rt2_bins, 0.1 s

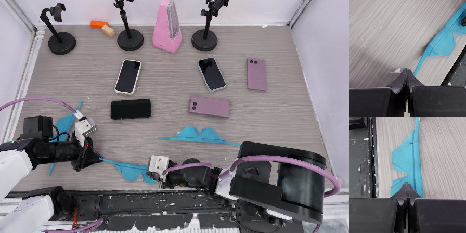R 100 58 22, 14 93 -33, 99 -15 0, 0. L 149 223 33, 23 -69 -68, -71 -60 37, 0. Camera 15 -13 709, 38 -1 -92, 0 -100 1

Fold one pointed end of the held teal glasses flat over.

0 128 128 128 128 128 128 255 130 125 134 128 127 128 255
